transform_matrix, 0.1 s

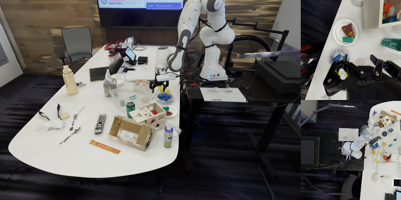R 419 224 150, 6 3 -100, 92 39 7, 86. Camera 416 1377 838, 5 -83 -55, -100 -5 0
matrix: -0.395 0.917 0.061 0.419 0.919 0.394 0.026 0.224 -0.001 0.066 -0.998 0.150; gripper: 0.086

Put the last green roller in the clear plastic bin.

matrix: -0.355 0.932 0.072 0.356 0.935 0.354 0.026 0.243 -0.001 0.077 -0.997 0.114
